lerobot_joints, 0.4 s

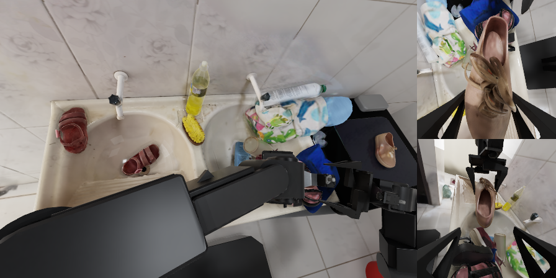R joints -14 37 -5 -110 -55 64 42, 359 -180 193, 41 88 -23, 87 -30 40, 97. L joints 99 -25 -100 103 75 -21 -53, 404 -32 197, 18 -42 -89, -93 21 -29, 71. Camera 337 240 638, 39 -25 -89, -21 -96 18
{"right_j1.pos": -14.0, "right_j2.pos": 36.6, "right_j3.pos": -5.1, "right_j4.pos": -110.4, "right_j5.pos": -54.9, "right_j6.pos": 63.6, "right_j7.pos": 41.6, "right_grip.pos": 97, "left_j1.pos": 98.8, "left_j2.pos": -24.9, "left_j3.pos": -99.6, "left_j4.pos": 103.3, "left_j5.pos": 74.8, "left_j6.pos": -21.0, "left_j7.pos": -52.7, "left_grip.pos": 71}

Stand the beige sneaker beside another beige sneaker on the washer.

{"right_j1.pos": -14.1, "right_j2.pos": 37.1, "right_j3.pos": -4.9, "right_j4.pos": -110.5, "right_j5.pos": -55.2, "right_j6.pos": 63.4, "right_j7.pos": 41.9, "right_grip.pos": 98, "left_j1.pos": 99.0, "left_j2.pos": -24.5, "left_j3.pos": -99.4, "left_j4.pos": 103.1, "left_j5.pos": 74.8, "left_j6.pos": -20.9, "left_j7.pos": -52.9, "left_grip.pos": 30}
